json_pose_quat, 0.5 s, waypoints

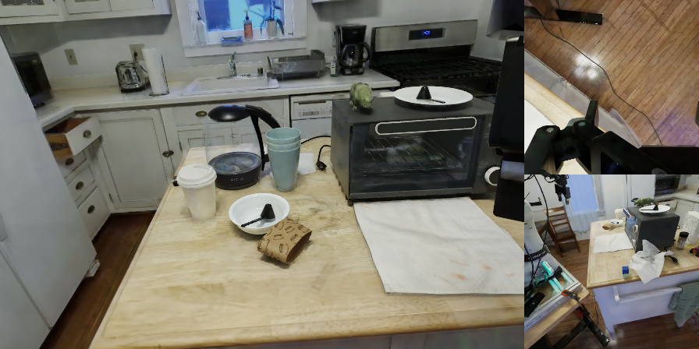R 327 213 292, -16 19 -97, -6 98 20, 88. Camera 298 471 424, 71 -53 -46, -63 -78 -7
{"arm": {"position": [0.327, 0.213, 0.292], "rotation": [0.075, 0.039, -0.992, -0.097], "gripper": 0.088}}

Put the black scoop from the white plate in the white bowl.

{"arm": {"position": [0.368, 0.143, 0.309], "rotation": [0.054, 0.005, -0.995, -0.085]}}
